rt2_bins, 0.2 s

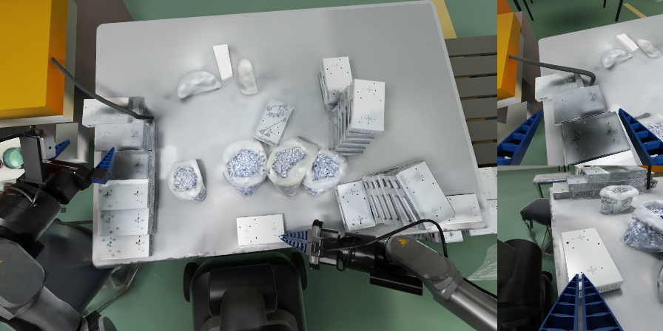R 180 -126 48, 19 86 -47, 98 -22 1, 4. L 439 324 206, 78 -19 -59, -25 -97 -2, 101. Camera 267 -23 754, 18 -3 -98, -9 -100 1

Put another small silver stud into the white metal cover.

0 128 129 125 128 128 128 255 128 128 128 128 128 128 0
